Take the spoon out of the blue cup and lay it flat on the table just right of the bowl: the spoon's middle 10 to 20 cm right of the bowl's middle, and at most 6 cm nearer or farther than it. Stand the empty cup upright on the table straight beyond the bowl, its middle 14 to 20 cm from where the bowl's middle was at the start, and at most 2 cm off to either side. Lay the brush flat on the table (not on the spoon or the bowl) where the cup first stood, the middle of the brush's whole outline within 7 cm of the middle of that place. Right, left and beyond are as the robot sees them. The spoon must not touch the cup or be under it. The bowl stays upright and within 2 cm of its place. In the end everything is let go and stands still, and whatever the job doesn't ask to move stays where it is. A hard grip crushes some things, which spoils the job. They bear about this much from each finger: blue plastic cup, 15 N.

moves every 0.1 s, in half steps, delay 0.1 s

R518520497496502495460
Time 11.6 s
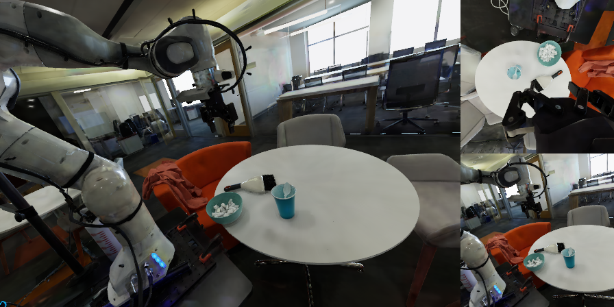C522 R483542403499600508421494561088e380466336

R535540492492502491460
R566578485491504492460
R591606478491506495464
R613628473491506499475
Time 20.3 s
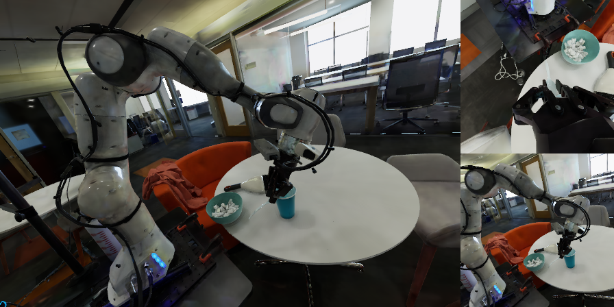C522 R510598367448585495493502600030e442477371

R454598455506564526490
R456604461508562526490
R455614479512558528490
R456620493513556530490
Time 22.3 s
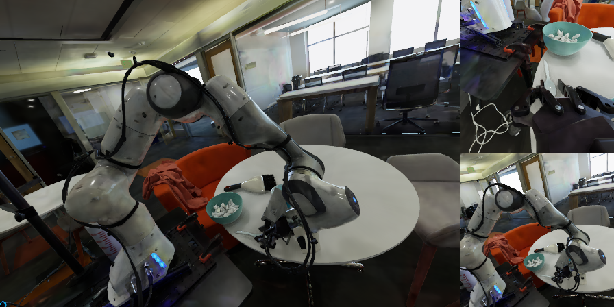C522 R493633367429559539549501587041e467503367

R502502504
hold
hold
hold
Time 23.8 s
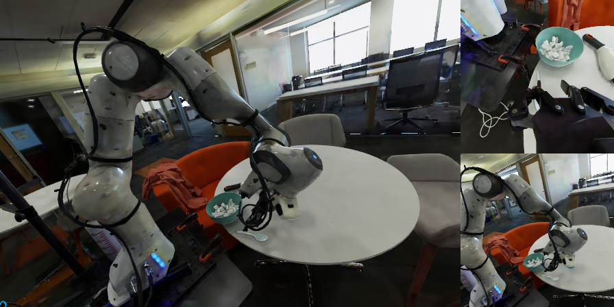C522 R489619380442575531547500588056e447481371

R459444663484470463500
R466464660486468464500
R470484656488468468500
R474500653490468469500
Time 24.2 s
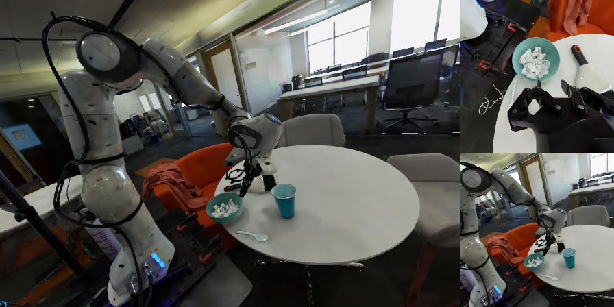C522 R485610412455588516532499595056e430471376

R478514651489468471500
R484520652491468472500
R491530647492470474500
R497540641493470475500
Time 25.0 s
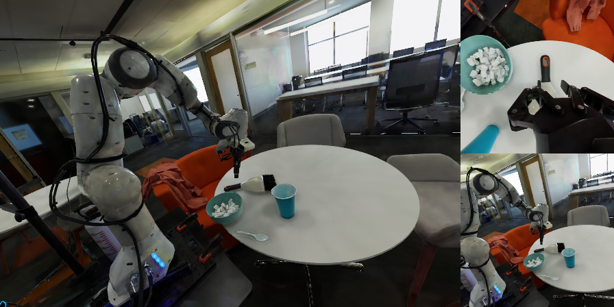C522 R479616452472596505511498599056e426476390

R510514494496494495500
R507504492498494496500
R505502491498494496500
R503502490498494496500
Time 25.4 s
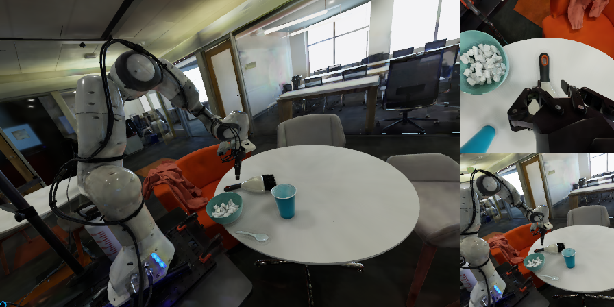C522 R480618453473596504510499600056e428478393

R503502490498496496500
R501502494
R499502495
R498502496
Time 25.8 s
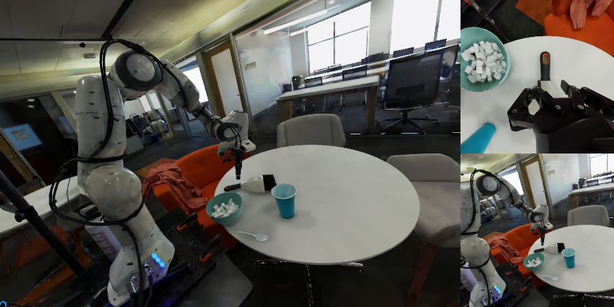C522 R481618453474597503508499600056e428478393

R498502496
R497502498
R497502498
hold
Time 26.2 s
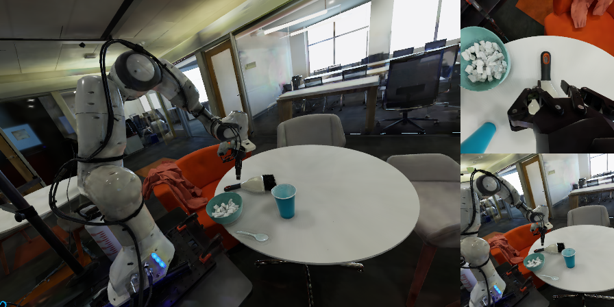C522 R481618452474597502508500600056e427478393

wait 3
R496516500
R489534498
R484552500499502502500
R480566502
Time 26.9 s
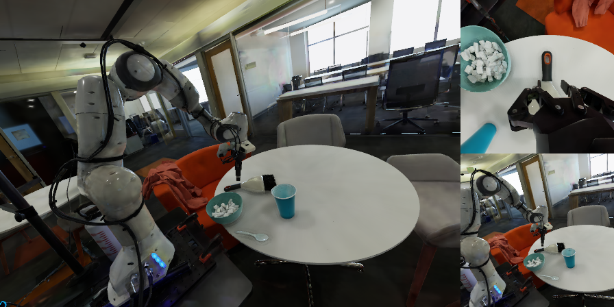C522 R480620451475597502508500600056e428478394

R479572509
R479572513
R480566514
R483558513505500503500
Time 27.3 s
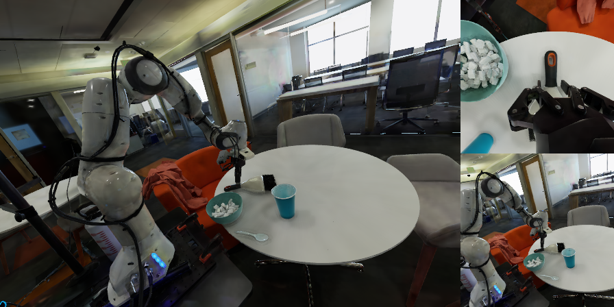C522 R478630450475597500509502600056e430482398

R488540514505500503500
R493522512507500504500
R497510512507498504500
R499502513507498504460
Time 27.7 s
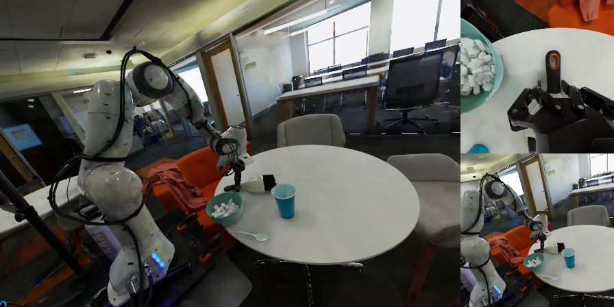C522 R476636450475597500510503600056e431485400

R499500513507498504460
R499500513507498504460
R500500512505500503460
R500502507503500502463
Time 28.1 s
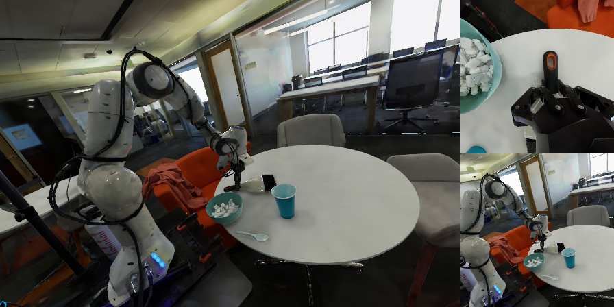C522 R476636451475597501509501600037e431485400

R500502507502500501463
R500502504502498501463
R500502504
hold
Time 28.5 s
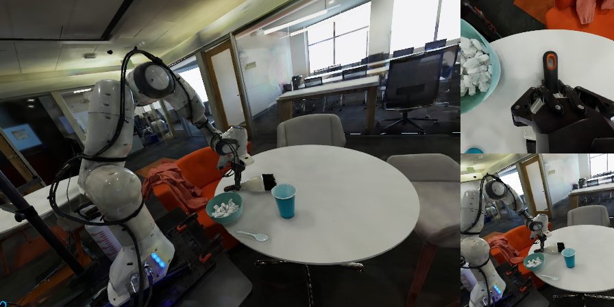C522 R476636452474597503509500600037e432485400

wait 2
R501488498
R501474498
R501462498
R499450497
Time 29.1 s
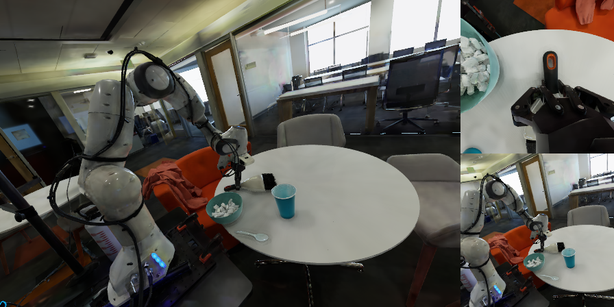C522 R476636453474597503508499600037e432485400

R497452494
R494458490
R495466485
R494474483
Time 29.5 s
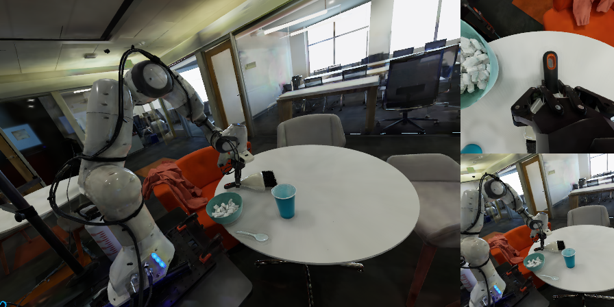C522 R477632454474597504508498600037e431484399

R494480483
R494486487
R492492491
R493498496
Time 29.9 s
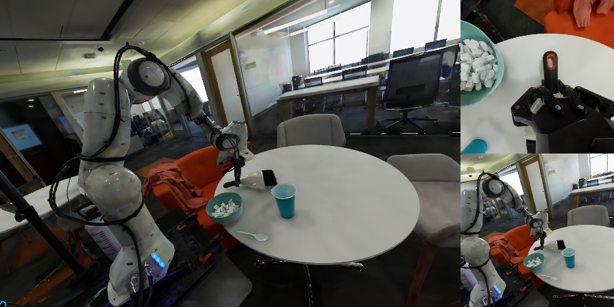C522 R477630452474596503508499600037e430482397

R496502500
hold
R503502502
R506502501
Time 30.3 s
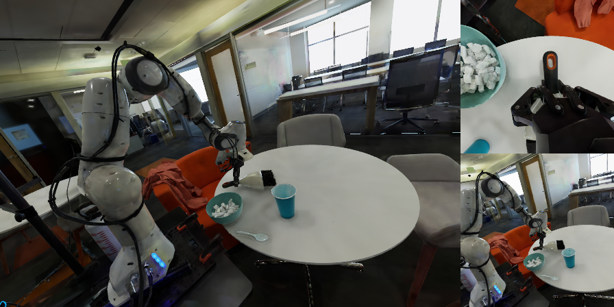C522 R475629452474596502509500600037e429481397

R506502501
R503502502
R503502502
R502502504
R502502504
R502502504
R502502504
R502502504
R502502504
R502502504
R502502504
R503502502
R502504501
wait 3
R496506523500492500490
R489508547500482500490
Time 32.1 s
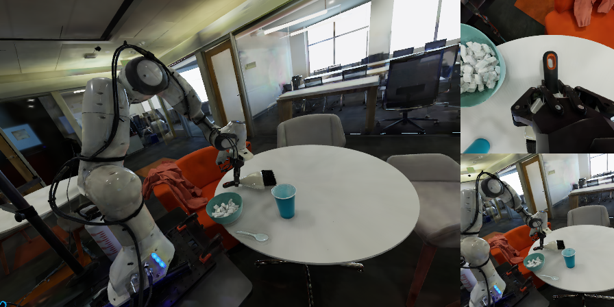C522 R476629452474597502508500600037e429482398

R481512577500470500490
R476514597499460502490
R477516588498462503490
R482516571498468503490
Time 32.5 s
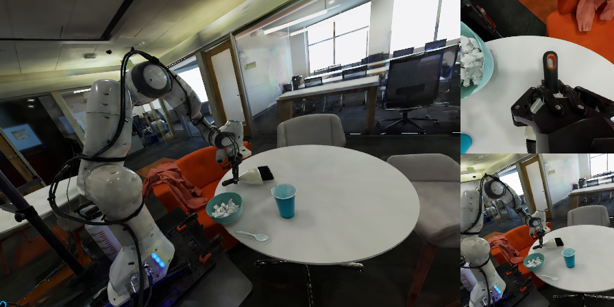C522 R474630462476597500495499600037e429484401

R492528542498478503490
R498538520497486505490
R501530505497492505490
R502518501497494505490
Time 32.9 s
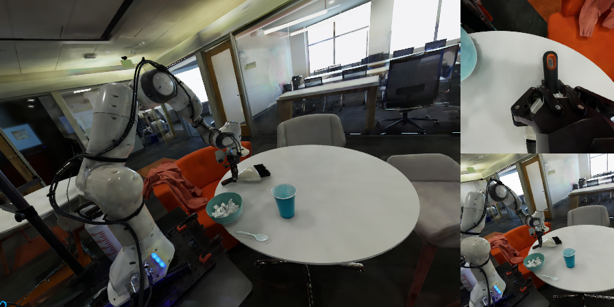C522 R472634470476597497485500599037e430489406

R502506501500496504490
hold
R499498497500496504519
R498496496500496504519
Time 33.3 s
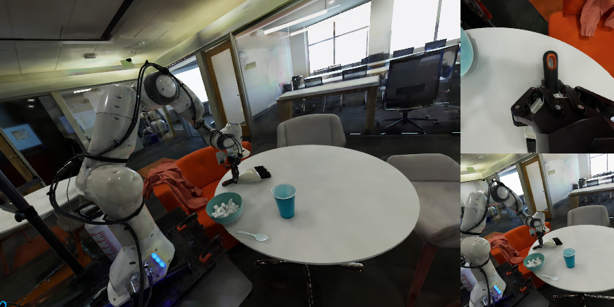C522 R472636470476597496484500599037e431491408

R498496496500498504519
R498496496500498504512
R496498495
R496500495
